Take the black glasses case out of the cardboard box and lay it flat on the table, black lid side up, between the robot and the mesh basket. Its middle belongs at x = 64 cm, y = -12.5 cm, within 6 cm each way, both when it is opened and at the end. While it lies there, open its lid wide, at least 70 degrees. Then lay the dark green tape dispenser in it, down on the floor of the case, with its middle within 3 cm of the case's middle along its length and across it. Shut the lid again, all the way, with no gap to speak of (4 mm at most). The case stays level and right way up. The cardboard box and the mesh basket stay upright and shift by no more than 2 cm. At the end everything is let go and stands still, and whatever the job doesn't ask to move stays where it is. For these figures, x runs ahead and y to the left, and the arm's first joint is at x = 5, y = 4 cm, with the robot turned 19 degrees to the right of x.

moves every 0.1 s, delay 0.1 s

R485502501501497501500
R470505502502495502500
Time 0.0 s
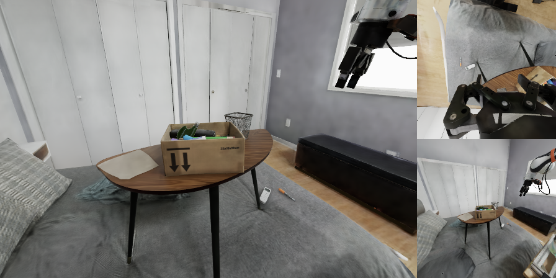C518 R599513393481597515422495438088e654443271

R456507503503492503500
R463507503502494502500
R461507504502493503500
R459507506502493503500
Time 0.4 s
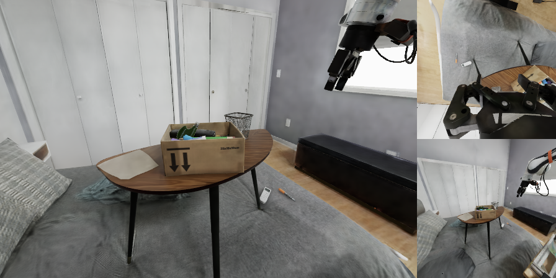C518 R589515393479597516426495433088e653442274

R453506506503491504500
R463504505502493503500
R461504506503493503495
R459504507503492504495
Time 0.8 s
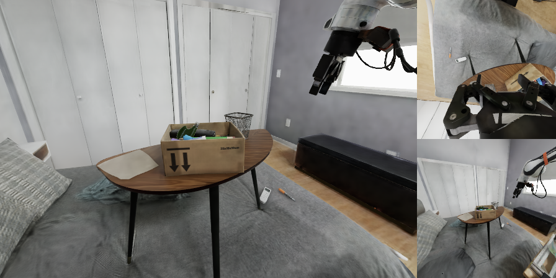C518 R577518394476596516431495428085e651440279

R452503508503491504500
R462502507502493503500
R460503508502492503500
R457503509503492503500
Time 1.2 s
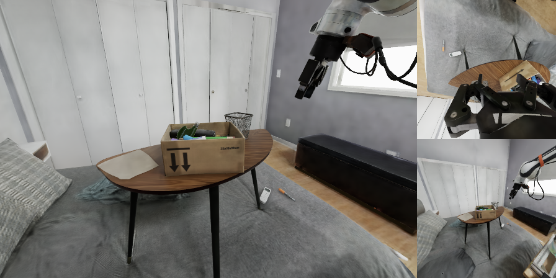C518 R566520394472595517437495423083e648439284

R451503509503491504500
R461502508502493503500
R459503508502492503500
R457503510503492503500
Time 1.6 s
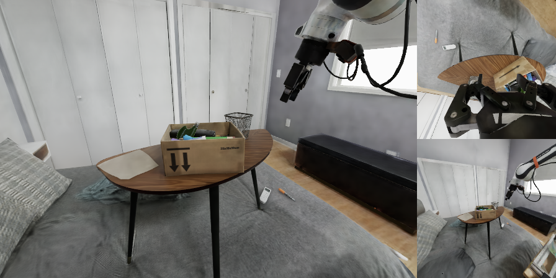C518 R556522394469594516442495419083e644438288

R451503510503491504500
R460502508503493503500
R458503508503492503495
R456503509503492503495
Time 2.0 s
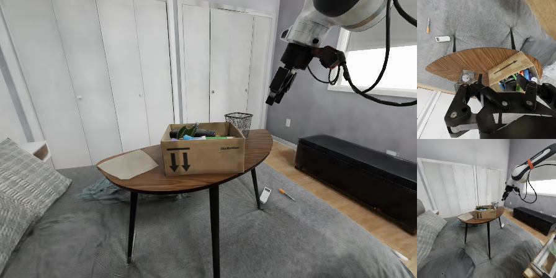C518 R545523395466592516448496415082e639437294

R450503509503491504500
R460502509502493503500
R458503509502493503500
R455504510503492503500
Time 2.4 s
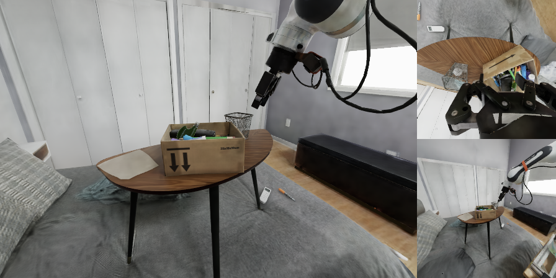C518 R534525396462591515454496411078e633437299

R449504510503491504500
R459503508503493503500
R457503509503492503500
R455503509503492504500
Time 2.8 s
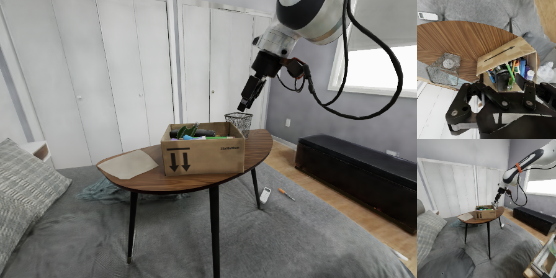C518 R521527397459590514461497408078e626438304

R451503509503491504500
R459502509503493504500
R462503509503494503494
R466502509503494503494
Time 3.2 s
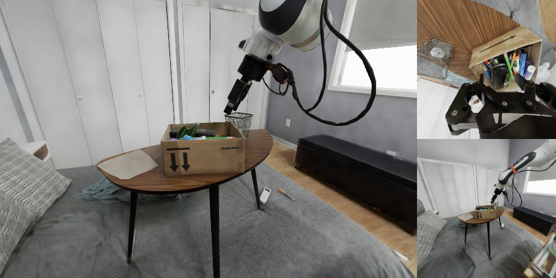C518 R511529397456589513468498405074e620439308

R469500508502495503500
R472499507502495503500
R475499507502496503500
R478499506502497503500
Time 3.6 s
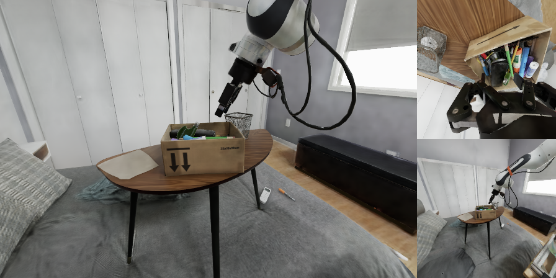C518 R505530398455588513471499404072e616440310

R481499506502497502500
R482498505501497502500
R482498505501497502500
R482498505501497503500
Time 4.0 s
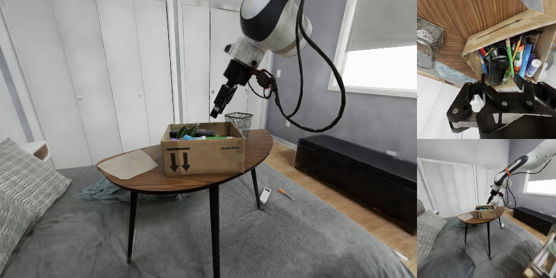C518 R502530398454588512473499404072e614441312

R485498504501498502500
R489498503
R491497503
R493496503
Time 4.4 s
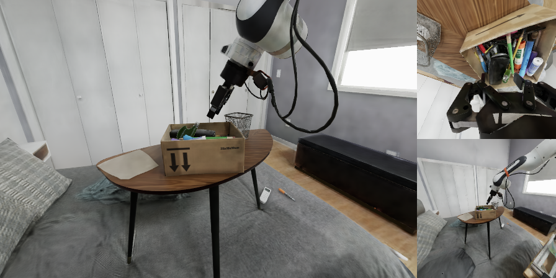C518 R500531398453588512474499403072e612441313

R493496503
R493496503
R494497503
R495499502
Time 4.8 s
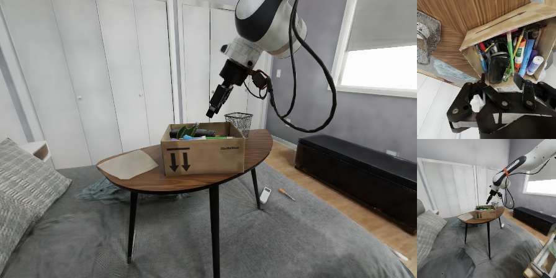C518 R499530399453587512475500403072e612442313

R497500502
hold
hold
hold
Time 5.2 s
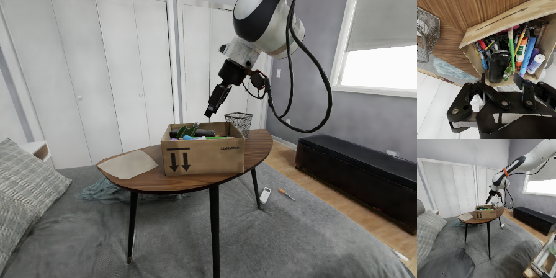C518 R498530399452587512475500403072e611442313

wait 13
R500502499
R499505498
R499506498
R497509498
R497512498
R497512498
R497513498
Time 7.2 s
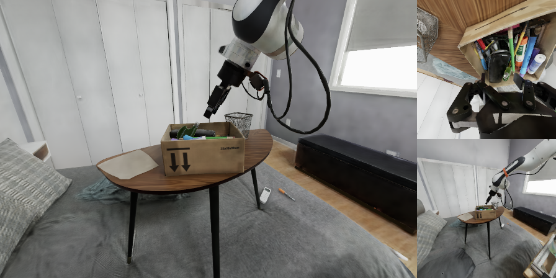C518 R497532399452587512475499403072e610442314

R496513498501501500500
R497512498
R496513497
R496513497
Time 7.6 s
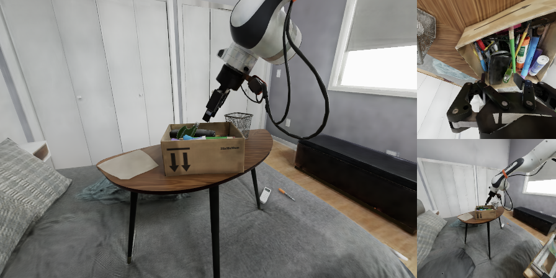C518 R496534399452587513474500403072e609443314

R497512497
R497512498
R497512498
R497511498500501500500
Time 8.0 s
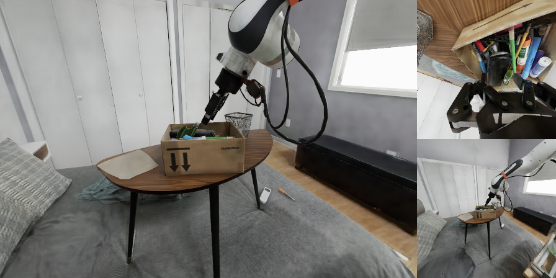C518 R495536399452587513474500403072e608443315

R496512498
R496512499
R496512499
R495512499
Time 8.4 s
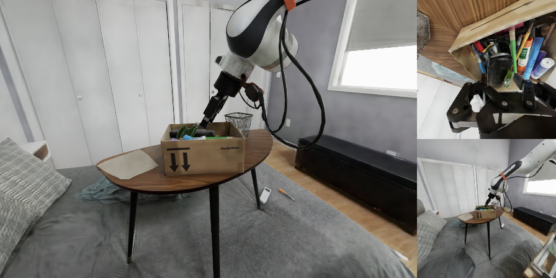C518 R494539399452587513473500404072e607444316

R495512500
R495511500
R494511501
R493511501
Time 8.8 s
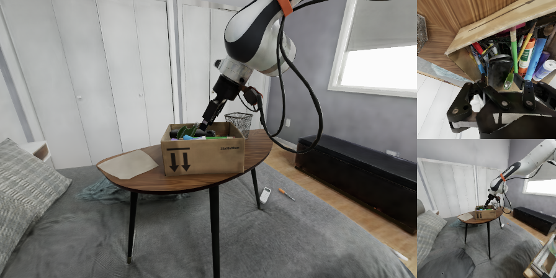C518 R494541398452587513473500404072e606444316

R493510501
R493510502
R492510502
R492509503
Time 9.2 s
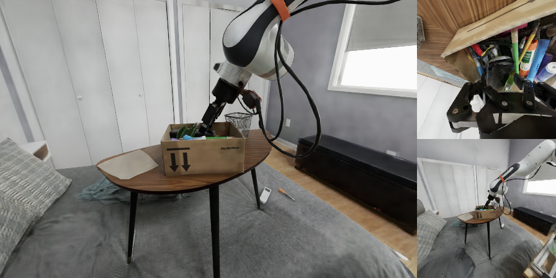C518 R493543398452587513473500404072e604445317

R491510503
R490510503
R491509503
R491510503
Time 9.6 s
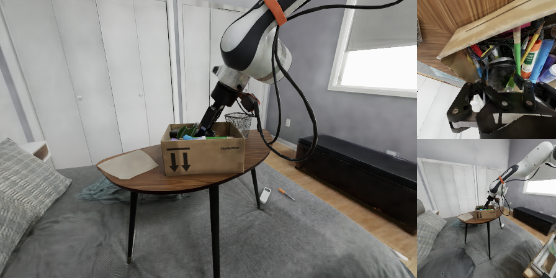C518 R492545399452587513473500404072e603446318

R491510503
R491509503
R492507503
R493505503
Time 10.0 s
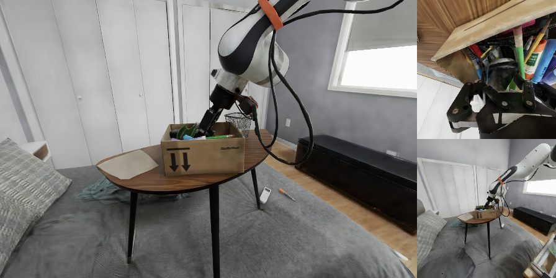C518 R491547399452587513473500404072e602447319

R494503502
R495502502
R496502502
R497502501
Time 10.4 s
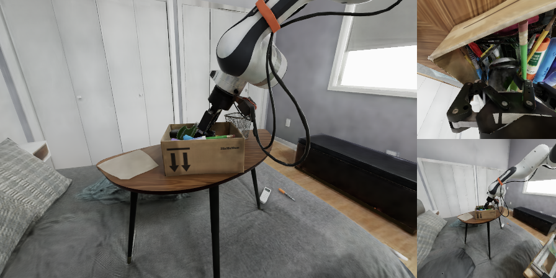C518 R490548399452587513473500404072e601447319

R498501500
R499501500
hold
hold
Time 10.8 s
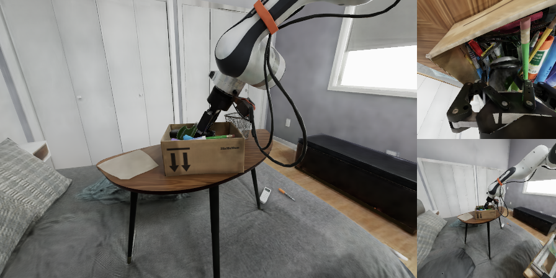C518 R489548400452587514473500404072e600448320

hold
R501500499500500500460
R501500499500500500460
R501500499500500500460
R502500500500500500460
